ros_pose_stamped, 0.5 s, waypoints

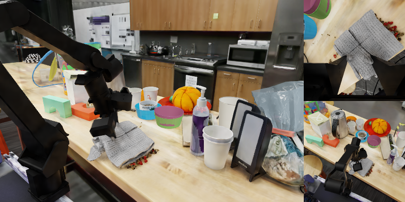R 233 16 65, 32 -5 -95, -79 -57 -24, 53. Camera -166 -405 357, 78 54 -33, 57 -82 0
pose: {position: {x: 0.2331, y: 0.0164, z: 0.0652}, orientation: {x: -0.872, y: 0.461, z: -0.156, w: 0.055}}
gripper: {position: 0.0531}

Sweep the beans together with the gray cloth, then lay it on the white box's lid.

pose: {position: {x: 0.2297, y: -0.0121, z: 0.0641}, orientation: {x: -0.874, y: 0.458, z: -0.155, w: 0.054}}
gripper: {position: 0.0468}
